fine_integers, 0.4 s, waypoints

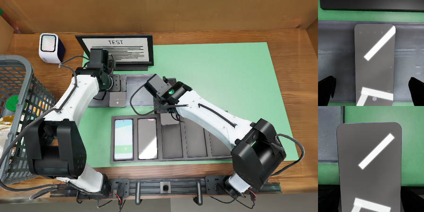R 314 -16 86, 28 -3 -96, 2 -100 3, 76. L 413 220 85, 34 -2 -94, -2 -100 1, 94. Camera 66 32 791, 33 -1 -94, -3 -100 0
31444,-1583,8594,30792,342,4366,7555,41295,22042,8469,30757,-309,5466,9354

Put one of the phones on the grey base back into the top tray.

28924,-6808,10725,30895,10,5307,6432,41771,20685,5206,30995,-216,5321,9470
